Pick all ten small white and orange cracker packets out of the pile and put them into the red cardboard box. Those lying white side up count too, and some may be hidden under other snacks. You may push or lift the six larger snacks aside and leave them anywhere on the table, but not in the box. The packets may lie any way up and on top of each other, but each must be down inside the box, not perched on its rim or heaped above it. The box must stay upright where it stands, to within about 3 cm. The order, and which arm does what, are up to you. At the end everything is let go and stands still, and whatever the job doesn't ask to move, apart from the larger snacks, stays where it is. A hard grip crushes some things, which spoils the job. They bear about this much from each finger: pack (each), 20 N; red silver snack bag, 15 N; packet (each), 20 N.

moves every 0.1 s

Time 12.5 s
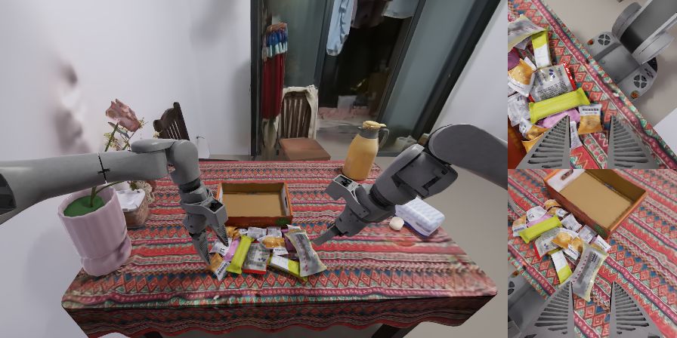C535 R557635352474592529572499569068e626563277 L475650345520597485441500420068e401537301 E500536

L502544497e510508509
L502540496e511505510
L503524504
L502516502
L498515495
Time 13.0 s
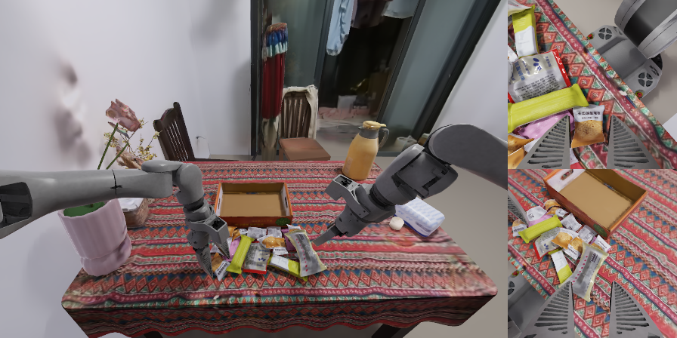C535 R557635352474592529572499569068e626563277 L475665344520597485441499420068e404541303 E500536

L495510491e498495499
L493506489e495491498
L495501496
L496504497
L498505497
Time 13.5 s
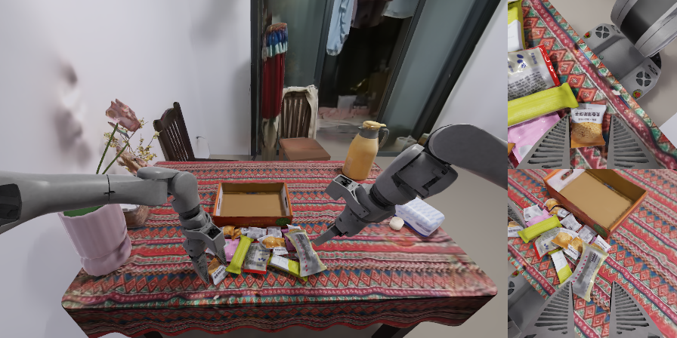C535 R557635352474592529572499569068e626563277 L472668341520597485441499420068e403539302 E500536

L500503498
hold
hold
L503502500500500499493
L505503500500500499493
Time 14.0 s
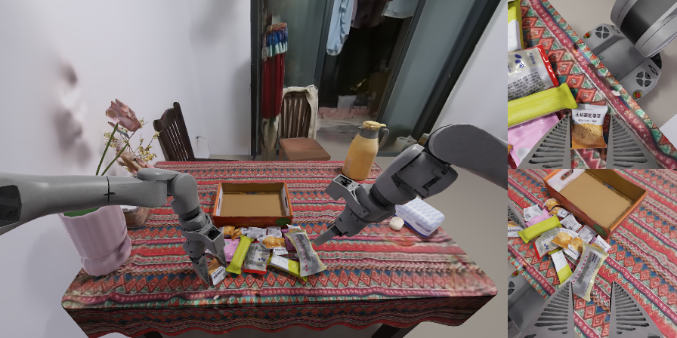C535 R557635352474592529572499569068e626563277 L472669340520597485440500420063e403540302 E500536

L503502500500500500490
L503501500500500500494
L502501500500500500495e504495504
Le503495504
hold
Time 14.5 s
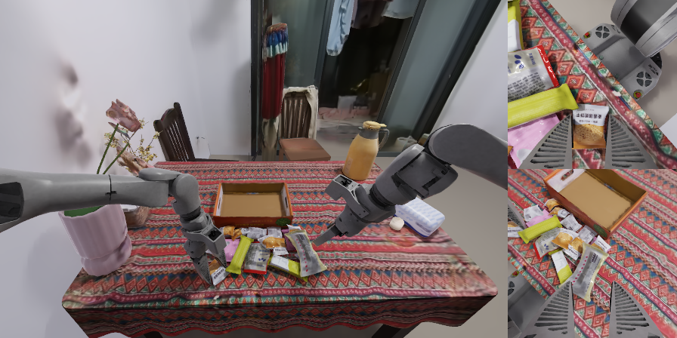C535 R557635352474592529572499569068e626563277 L473669341520597485440500420059e404539303 E500536

L501501500500500499506
hold
hold
hold
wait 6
L497496502
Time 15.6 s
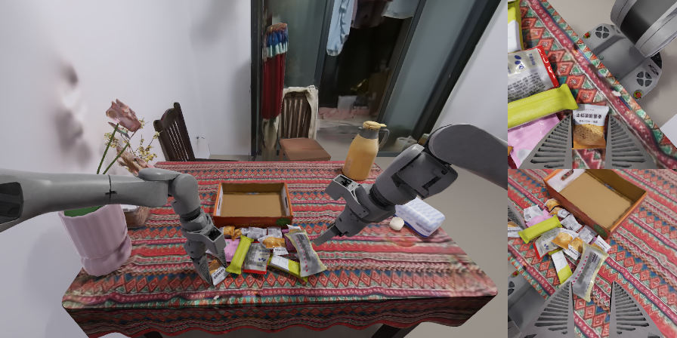C535 R557635352474592529572499569068e626563277 L473669341520597485440500420059e403538303 E500536

L493492505
L493480507499499500500
L496471507500498500500
L506462521501489500500
L512459533500480500500e505476506
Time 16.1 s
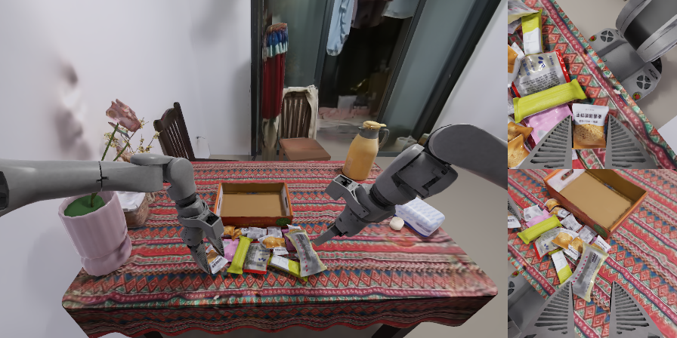C535 R557635352474592529572499569068e626563277 L472658345522596486448499414059e402533302 E500536

L515460540500478500500e511476510
L516460544502478501500
L512471532501484500500
L508482520500490500500
L504492509500495500500
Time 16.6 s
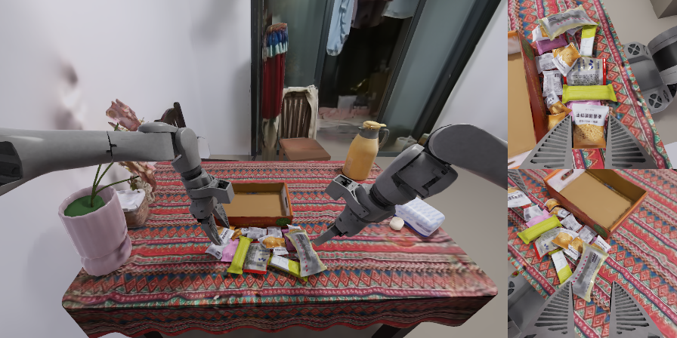C535 R557635352474592529572499569068e626563277 L477644360525597493473500404059e406526306 E500536

L502496503
L501498501e502495501
L501498501e502495501
L502497503
L503498502
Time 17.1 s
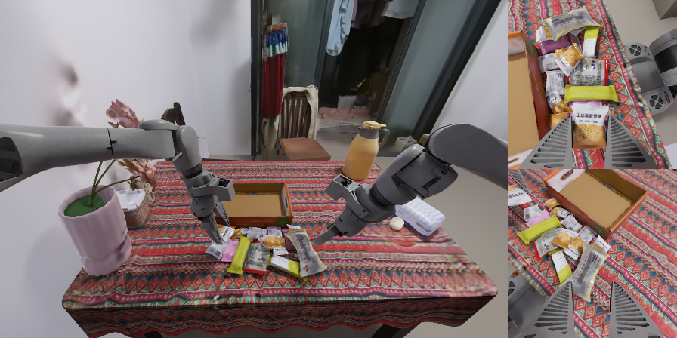C535 R557635352474592529572499569068e626563277 L478643361525597493474500403059e406525306 E500536

L501500500
hold
hold
hold
hold
hold
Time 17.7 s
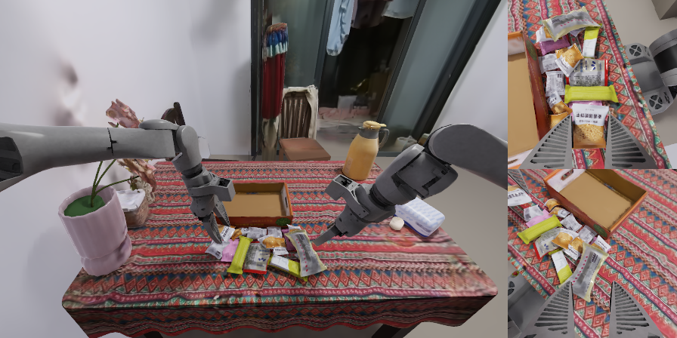C535 R557635352474592529572499569068e626563277 L478643361525597493474500403058e406525306 E500536

L501500507500495499500
L501500514499489497500
L501501529499478494500
L501503540499471492500
L499505545499466492500
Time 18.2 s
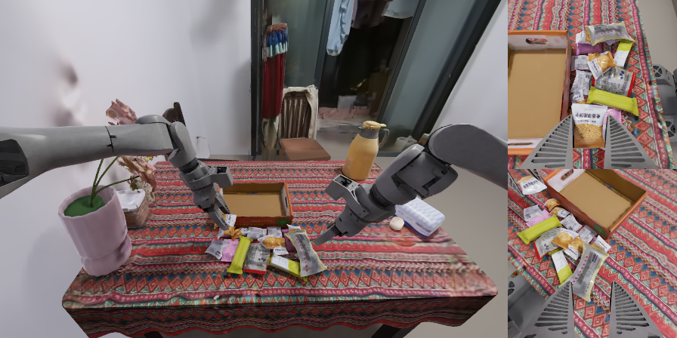C535 R557635352474592529572499569068e626563277 L480641375536593504507501400056e406528306 E500536

L500507545500464492500
L500508544501464492500
L499510542502465492500
L499511541503465492500
L500514539503465493500
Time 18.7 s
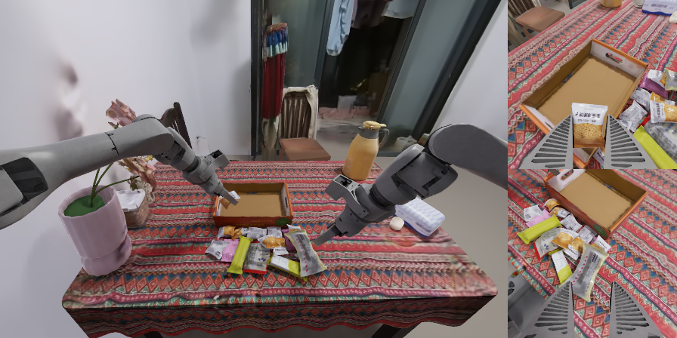C535 R557635352474592529572499569068e626563277 L481639403539585536566502425056e407539305 E500536

L501515537504465494500
L504516536504466494500e517553498
L506516538506465495500e528556501
L510522534505466496500
L514531533506469496500
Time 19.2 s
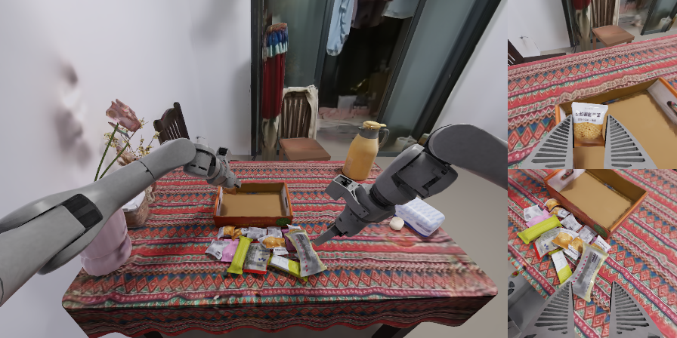C535 R557635352474592529572499569068e626563277 L480642427514575565598501478056e417560306 E500536

L514540533507472497500
L511547516503485498500
L510545502500496499500
L502534499
L501525499e511510497
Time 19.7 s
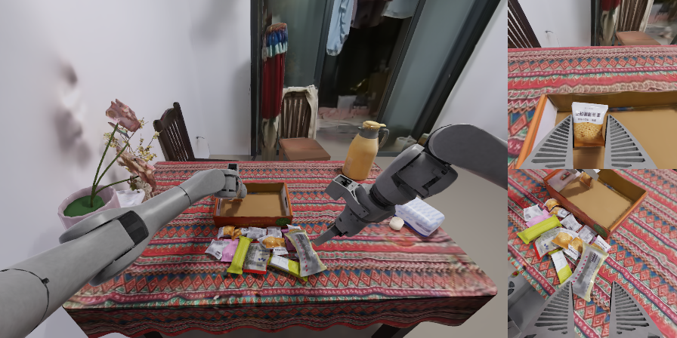C535 R557635352474592529572499569068e626563277 L482660433502572570600500497056e433569309 E500536

L501513500500500500514e506508497
L503509496499500499514
L502504497500501500509
L500502499
hold
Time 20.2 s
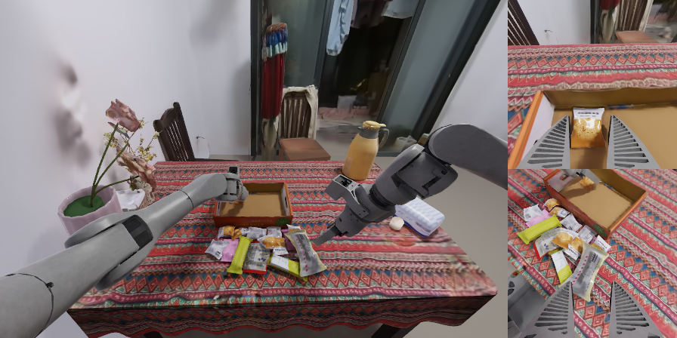C535 R557635352474592529572499569068e626563277 L483663433502572570600500497068e435571308 E500536

hold
hold
hold
hold
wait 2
L500491500
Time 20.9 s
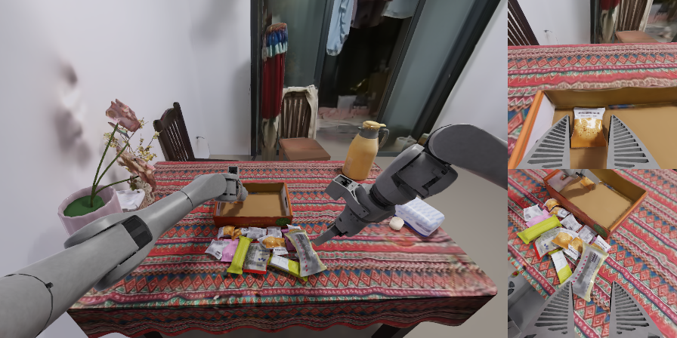C535 R557635352474592529572499569068e626563277 L483662433502572570600500496068e434571308 E500536

L500482500
L500462498
L499445498499501500500
L497453487494514502500
L494470475490526505500
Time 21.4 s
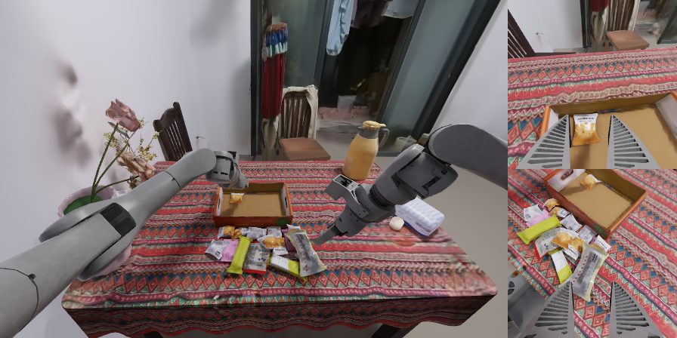C535 R557635352474592529572499569068e626563277 L484646428511576564599500483068e426564308 E500536

L487485469489531508500e469458506
L486492469489532508500
L486496469490531510500
L485492472491531511500
L488489474493531512486
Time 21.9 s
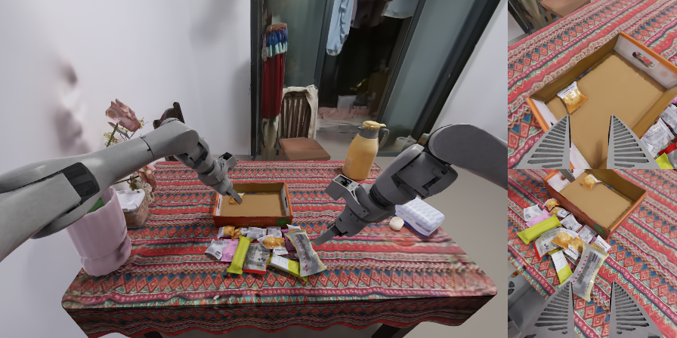C535 R557635352474592529572499569068e626563277 L481648408526590535572505431065e418543312 E500536

L490487476495531512486
L494485477497531512492
L497487476498532512500
L499489474500532512500
L500491474501531512500
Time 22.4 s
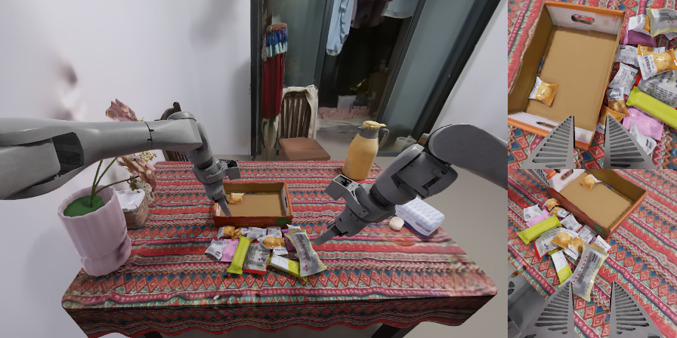C535 R557635352474592529572499569068e626563277 L478648391518597515522511403053e420527315 E500536

L500494472503530512500
L500494473504529512500
L500494480503522508500
L501494488502514505500e495494497
L500496496502506502500e496499498
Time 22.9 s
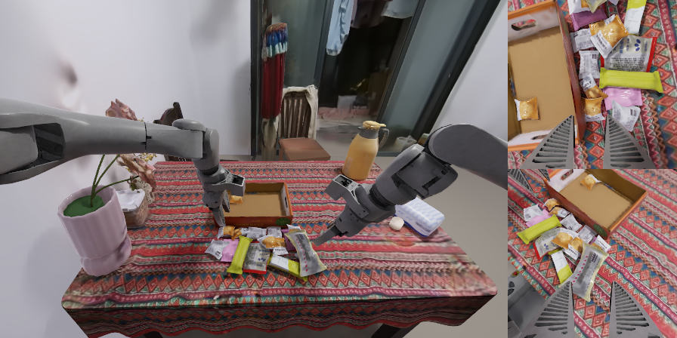C535 R557635352474592529572499569068e626563277 L477646380508599514482515403053e419521314 E500536

L501499498
hold
hold
hold
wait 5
L499508501502496500496
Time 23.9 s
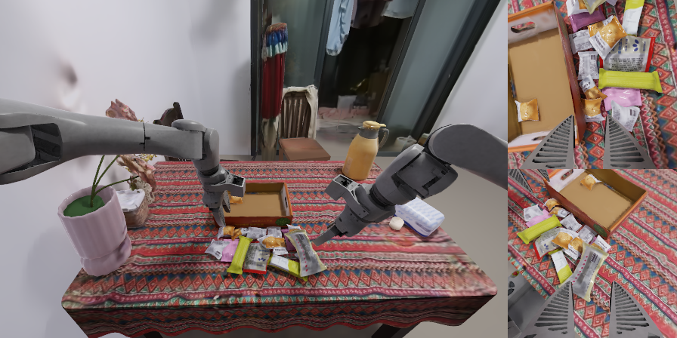C535 R557635352474592529572499569068e626563277 L477647381508599515483516403052e418522314 E500536

L498517501504492500500
L498528498505489499500
L497534498505489499500
L497534496502493500500
L499531497
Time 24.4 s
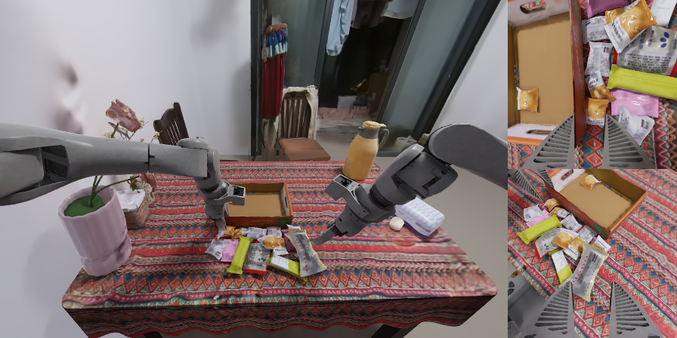C535 R557635352474592529572499569068e626563277 L476655383506597525497525403049e417529314 E500536

L500500500500500500500 B500500500
L500500500
L499500500
L502497499
L502498499
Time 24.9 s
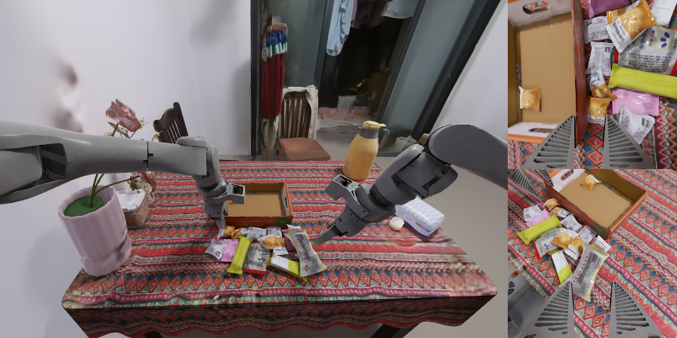C535 R557635352474592529572499569068e626563277 L475654383506597525497525403049e417528314 E500536

hold
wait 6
L502498497
L503496493
L502501493
L501507495
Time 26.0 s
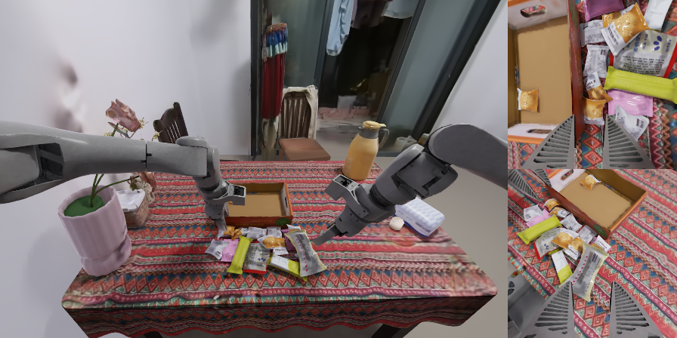C535 R557635352474592529572499569068e626563277 L476654381506597525496525403049e417529313 E500536

L500514498
L500519501
L501521504
L501521504
L501519502
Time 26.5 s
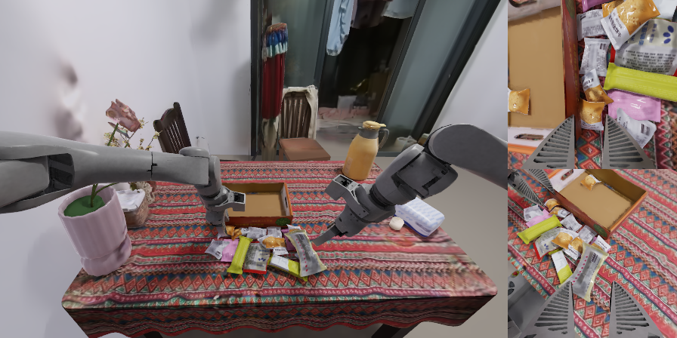C535 R557635352474592529572499569068e626563277 L476661382506597524497525403049e418533314 E500536

L501517501
L501515500
L501514500
L501509497
L501505495
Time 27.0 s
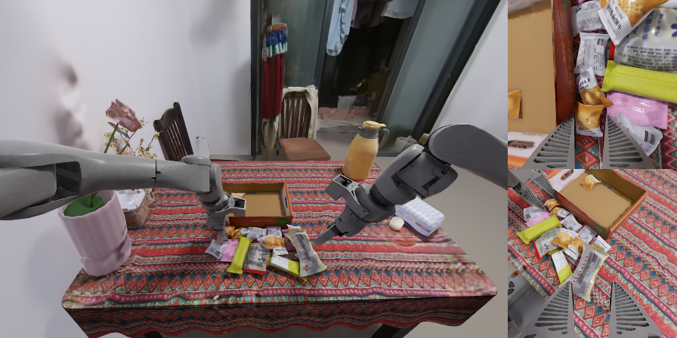C535 R557635352474592529572499569068e626563277 L476666381506597524497525403049e419536314 E500536

L501503493
L499502492
L499502491
L499502491
L499503494498499500509
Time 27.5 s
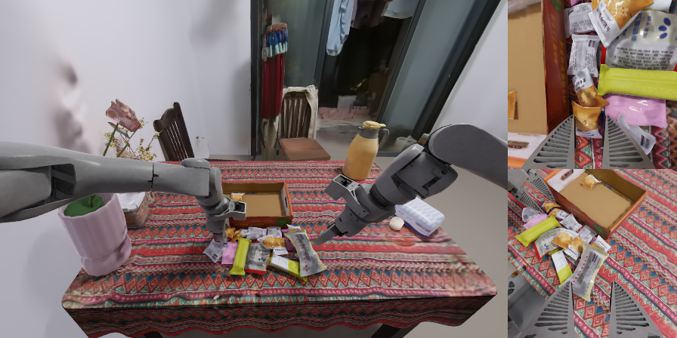C535 R557635352474592529572499569068e626563277 L476667378506597524497525403050e418536314 E500536

L499503498496499500509
L500504500493500500506
L502503501490500500500
L502502502489500501500
L503502503490500501500
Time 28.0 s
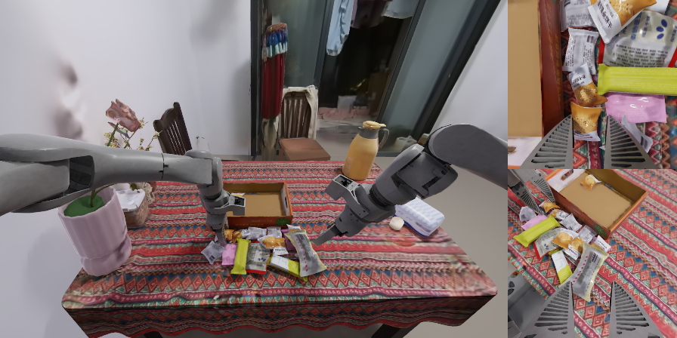C535 R557635352474592529572499569068e626563277 L475668377505599509498510400056e424535317 E500536

L504502503492501500500
L503502502494501500500
L502501501497500500500
L502501501
hold
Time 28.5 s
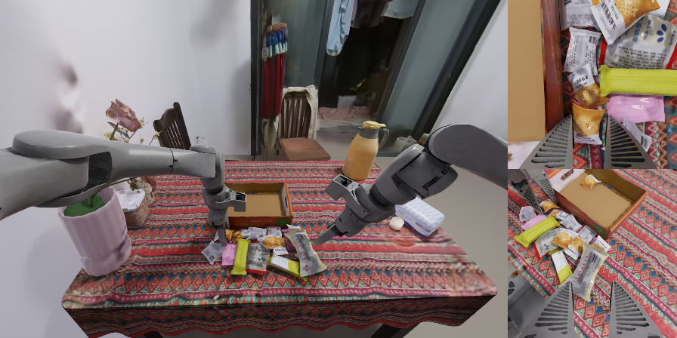C535 R557635352474592529572499569068e626563277 L476669378505600503498503400056e430535319 E500536

hold
hold
hold
hold
hold
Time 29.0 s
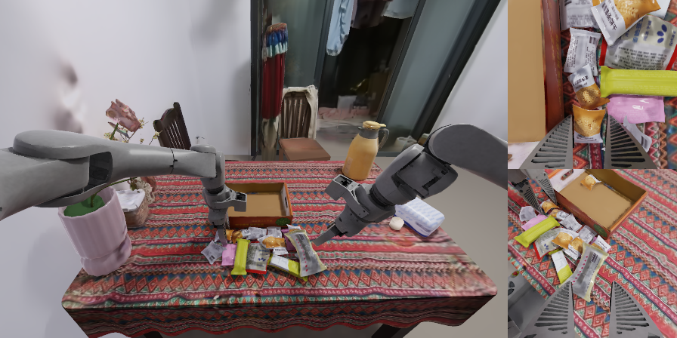C535 R557635352474592529572499569068e626563277 L476669378505600502498503400056e431535319 E500536

L500501498497502500496
L499502497495503500500
L498501500494503500500
L498500501494502501500
L498500502497501501490
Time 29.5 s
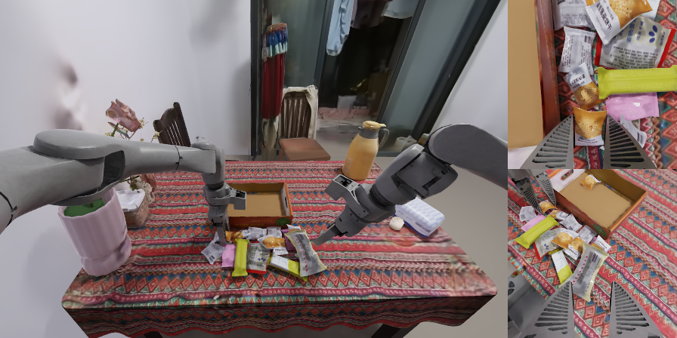C535 R557635352474592529572499569068e626563277 L476669376505600493494494400051e436535320 E500536

L499501501500501501490
L498501500500501500495
hold
L498501501
L498501501
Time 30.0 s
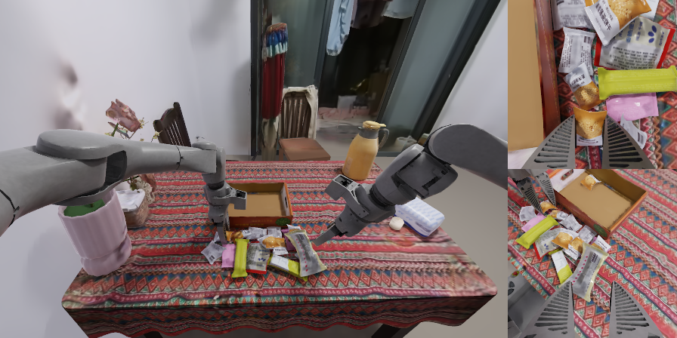C535 R557635352474592529572499569068e626563277 L476669376505600493494493400047e437536320 E500536

L499501500500500501506
hold
hold
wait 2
L500493500
L500485500
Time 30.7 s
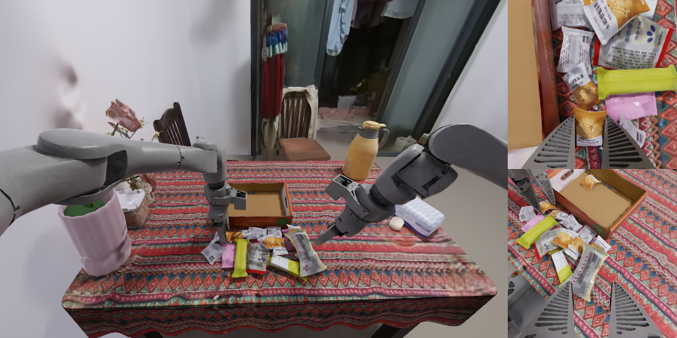C535 R557635352474592529572499569068e626563277 L476668376504600493493493400047e436534320 E500536

L500469503501494500500
L501457505502489499500
L502450508503480499500
L502450509503472500500
L500463507502478501500
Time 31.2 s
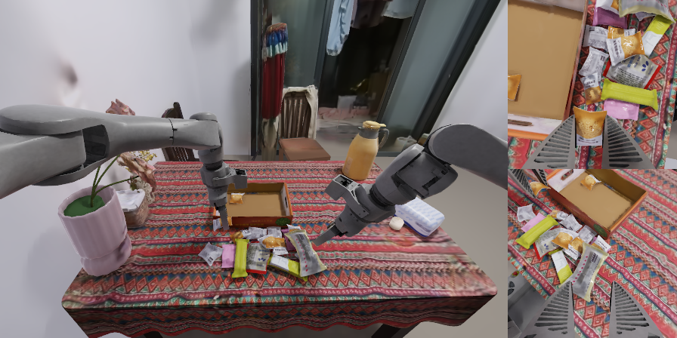C535 R557635352474592529572499569068e626563277 L477648378506600497523496403047e431525319 E500536

L499477504501486501500
L500489503501493500500
L501495502
hold
hold
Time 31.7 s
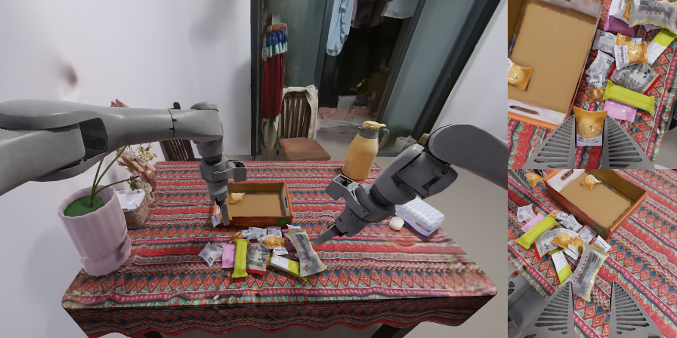C535 R557635352474592529572499569068e626563277 L477644378506600498531497405047e430523319 E500536

hold
hold
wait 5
L500501506501495498500
L500501511502491496500
L499504520504480492500
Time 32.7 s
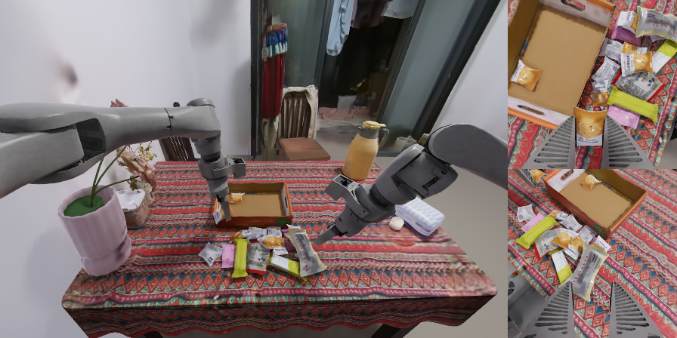C535 R557635352474592529572499569068e626563277 L479641384512599503541498409047e428526318 E500536

L501505527506472489500
L497512527506467489500
L498517524507466489500e479547487
L499521521508467491500
L502512532512463491500e487563479
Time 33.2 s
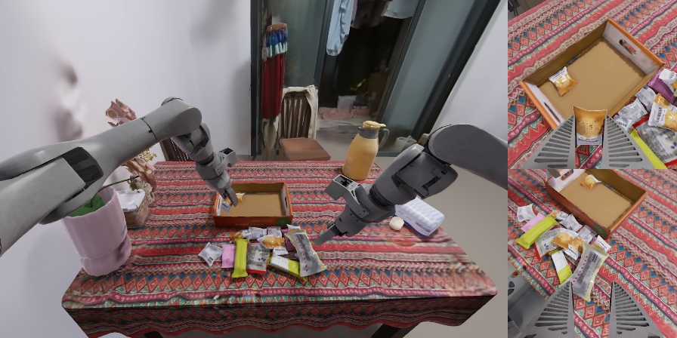C535 R557635352474592529572499569068e626563277 L481641399522594527578499437046e420543313 E500536

L502510538516457491500e494575475
L504512541518452491500e503581473
L502528539518450492500e515584472
L498545535517449493500e530583473
L497561514509462495500e529566478
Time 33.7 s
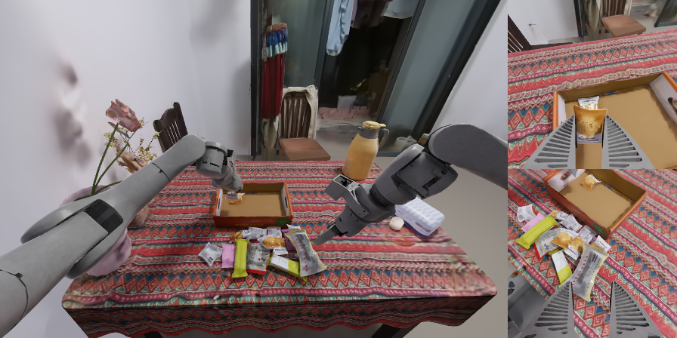C535 R557635352474592529572499569068e626563277 L481647419506580559599502488046e422566306 E500536

L504566493502483496500e522541485
L505545493499496498500
L503529496
L502515499500500500514
L501507499500500500512
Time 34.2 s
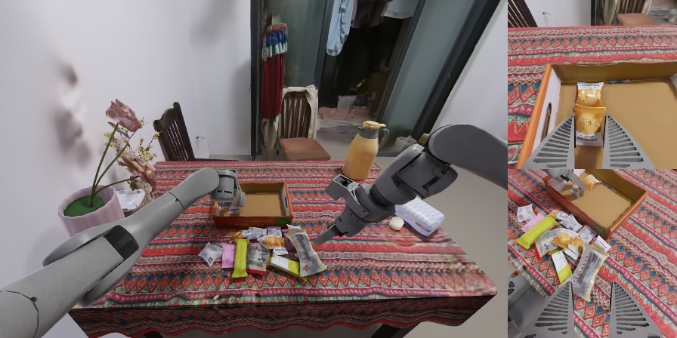C535 R557635352474592529572499569068e626563277 L482663417502580560600500497053e428575303 E500536

L501503499500500500507
L501503500
L501503500
L501502500
L501502500
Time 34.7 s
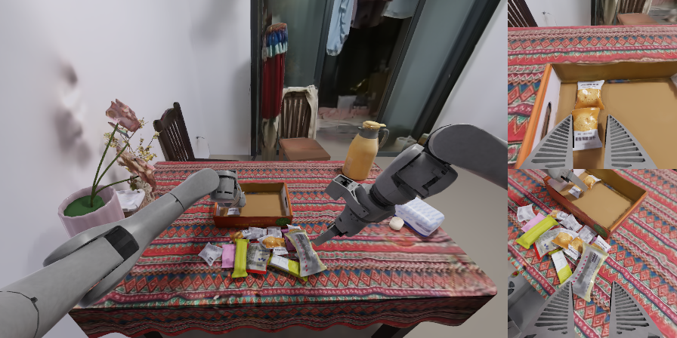C535 R557635352474592529572499569068e626563277 L482663417502580560600500497056e428575303 E500536

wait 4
L500492500
L500484500
L500464499
L499448500
L495451492499513501500
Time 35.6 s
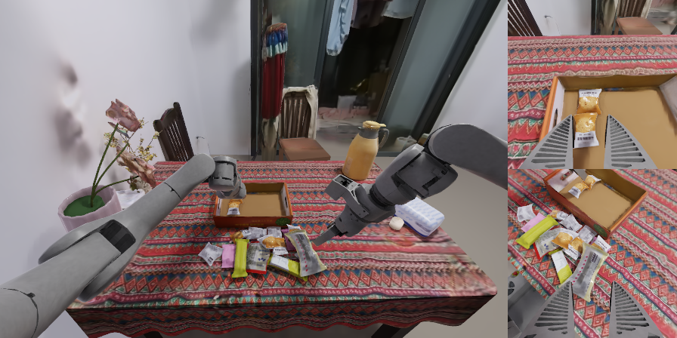C535 R557635352474592529572499569068e626563277 L483649416504580559600499494056e425572303 E500536

L492462483497525501500e463475498
L481480477495530503500e456463497
L480493474495532504500
L475497476496532505500
L476495476496534504500e470439501
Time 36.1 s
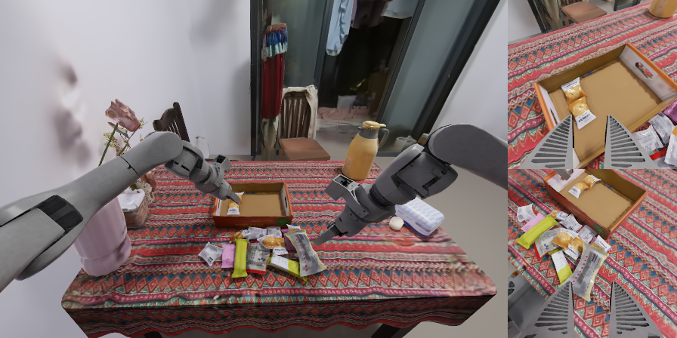C535 R557635352474592529572499569068e626563277 L481645403529585544584499446056e409556302 E500536

L476494472495537505500e477438503
L474489473496540505500e484442503
L475489469496543506518e490451503
L474490466496545507518e495460504
L474492464497546508510e499469505
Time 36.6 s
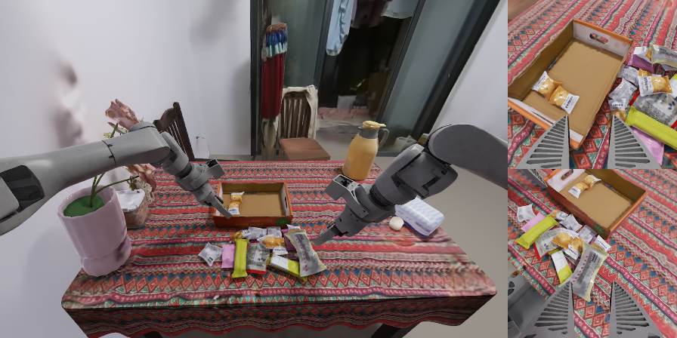C535 R557635352474592529572499569068e626563277 L475646389540590517541499409072e405539304 E500536

L476492466498544508500e503476506
L481491473500539507500
L488493478502535506500
L492496477502534505500
L492497476502534505500
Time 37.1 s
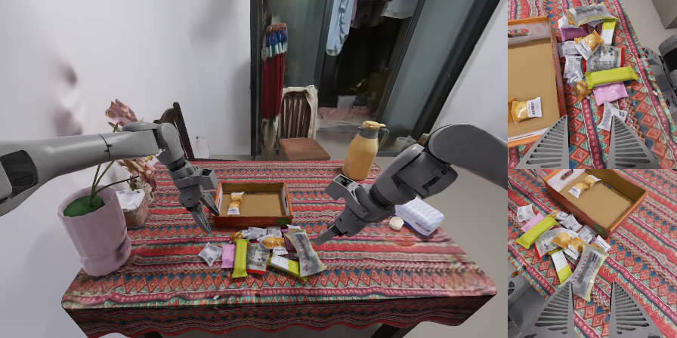C535 R557635352474592529572499569068e626563277 L467646372531595491475499403072e407532307 E500536

L491498477502532504500
L492498478503530504500e506485505
L494498484503522503500e506483505
L500491496503515501500
L502493501502507500500
